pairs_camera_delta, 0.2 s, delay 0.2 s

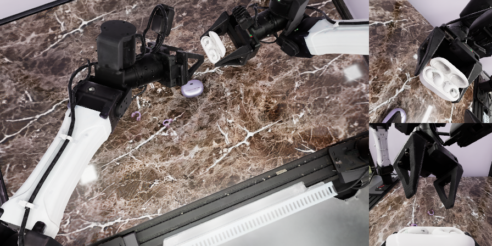R 63 -167 617, -90 44 -6, -44 -88 19, 69. L 9 -147 594, 77 -36 53, 64 39 -66, 66. Camera 766, 0 -18 -98

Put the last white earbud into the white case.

R: rotation rx=+0.1 ry=-0.1 rz=+0.0 grip=-4 | L: position x=+9 y=-5 z=-14 rotation rx=-19.7 ry=+2.4 rz=-11.3 grip=+1
